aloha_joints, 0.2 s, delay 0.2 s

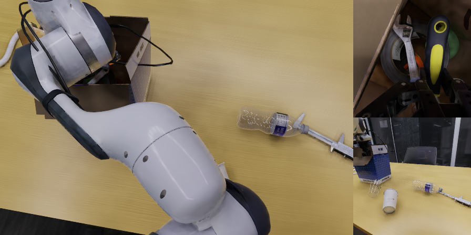R joints 32 48 19 -53 -16 106 102, 591 537 180, 8 9 -99, 80 59 11, 27. Camera 219 216 989, 33 7 -94, 21 -98 0
[0.560, 0.846, 0.339, -0.929, -0.283, 1.848, 1.772, 0.30]

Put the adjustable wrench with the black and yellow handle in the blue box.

[0.514, 0.830, 0.363, -1.021, -0.228, 1.953, 1.754, 0.00]
